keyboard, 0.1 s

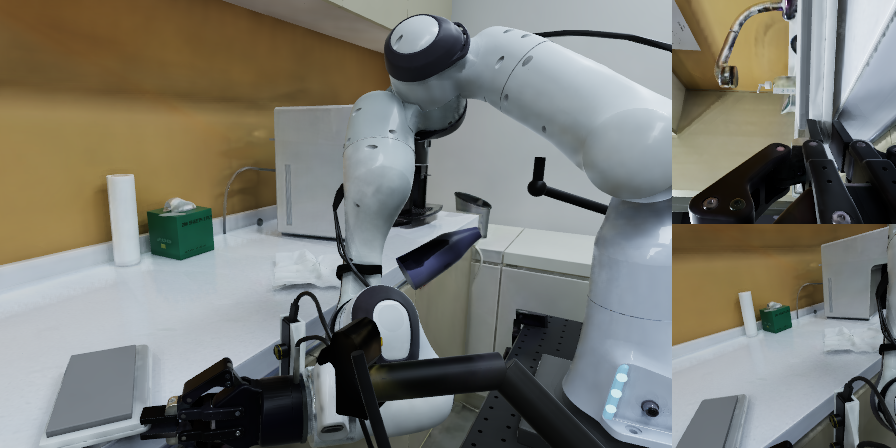R -198 308 396, -97 -6 -23, -6 100 -1, 14. Camera 319, 0 22 98, 100 0 0

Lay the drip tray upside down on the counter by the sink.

> d1 s1 x10
